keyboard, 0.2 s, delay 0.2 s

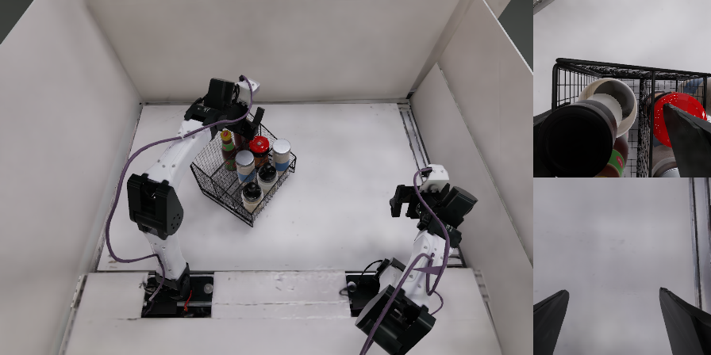R 417 807 379, -3 56 83, 100 0 3, 91. L -80 729 612, 41 66 63, 83 2 -55, 92. Camera 940, -1 87 49, 100 1 0

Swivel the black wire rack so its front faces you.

L> d25 r1 s11 k1 e4 l1
